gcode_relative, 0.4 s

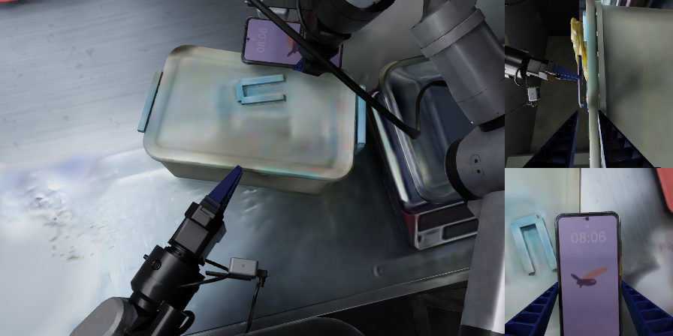R 550 -190 221, 22 29 -93, 93 -34 12, 81. L 362 -45 191, 67 -74 -4, -3 2 -100, 27. Camera 176 -25 914, 26 -6 -96, -22 -97 0

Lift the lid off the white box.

T1 G91 G1 X1.1 Y1.0 Z-5.5 A0.0 B0.0 C0.0 S70.9
T2 G91 G1 X-0.5 Y-0.2 Z0.1 A0.0 B0.0 C0.0 S26.8
